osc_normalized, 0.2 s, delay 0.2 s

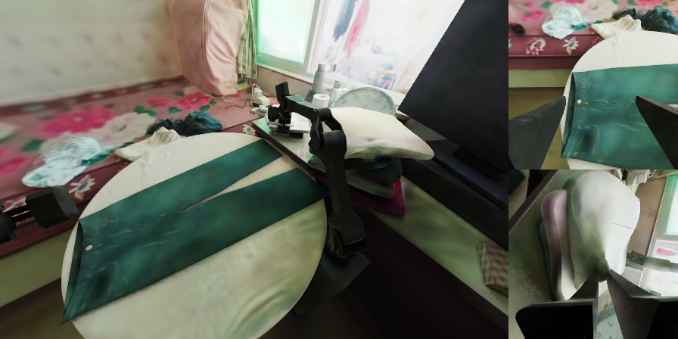R 585 -553 159, 56 -57 -60, 43 -43 80, 7. L 356 307 271, 75 0 -66, 0 -100 0, 86. Camera -19 23 561, 61 -38 -69, -53 -85 0

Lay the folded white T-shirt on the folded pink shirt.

[-0.010, 0.002, -0.007, 0.012, 0.005, -0.007, 1.00, 0.000, 0.000, 0.000, 0.000, 0.000, 0.000, -1.00]
